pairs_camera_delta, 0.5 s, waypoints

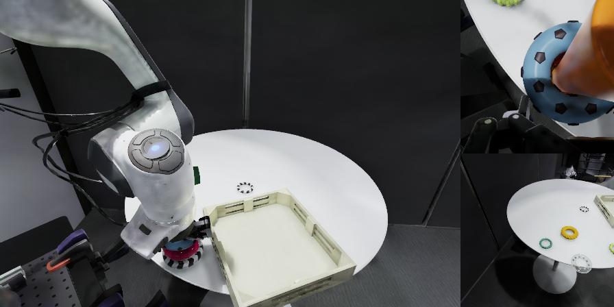R -118 214 568, -7 64 76, 98 -10 17, 87. Camera 536, 0 -87 -49

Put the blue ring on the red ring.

position x=-1 y=+4 z=-1 rotation rx=-1.0 ry=+0.1 rz=-0.8 grip=-17
